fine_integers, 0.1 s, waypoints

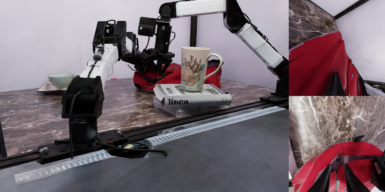R 334 -32 97, 19 2 -98, 97 14 19, 33. L 483 -116 100, 15 -93 -34, -33 -37 87, 0. Camera -552 563 269, 83 -49 -25, -51 -86 -1
33355,-3172,9651,19653,22679,2080,3328,48292,-11588,9989,19180,-2250,3667,0

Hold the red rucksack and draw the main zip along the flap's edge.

33736,-2865,10483,19717,22469,2541,3400,48060,-11401,8719,19499,-2081,3487,0
